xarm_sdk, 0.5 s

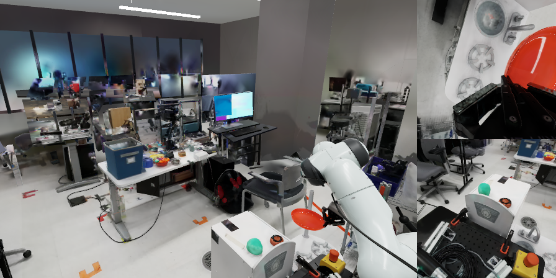R 440 -425 -65, 35 19 -92, 84 37 40, 3. Camera -160 690 781, 81 -50 -31, -53 -85 0
arm.set_servo_cartesian([439.7, -424.7, -64.8, 156.6, -1.5, 114.3])
arm.set_gripper_position(25)

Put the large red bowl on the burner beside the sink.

arm.set_servo_cartesian([429.2, -436.7, -233.0, 157.7, 0.1, 107.2])
arm.set_gripper_position(1)
